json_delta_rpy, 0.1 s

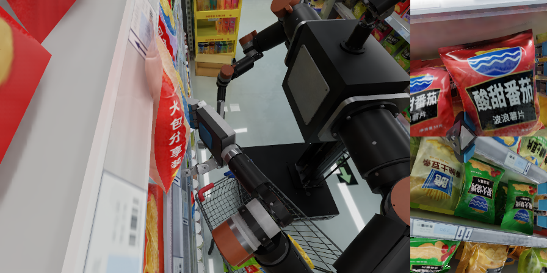R 456 -186 -380, 99 -10 -9, -13 -93 -33, 139, tips -101 -35 149, -161 -197 129, -134 -218 126, -104 -235 124. L 552 255 102, 94 33 -5, 32 -87 38, 106, tips -103 38 147, -136 173 142, -103 183 142, -70 192 140. Camera 484 542 583, -5 -56 -83, -100 9 0

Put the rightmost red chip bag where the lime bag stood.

{"right": {"grip": 0.99}, "left": {"grip": 0.71}}
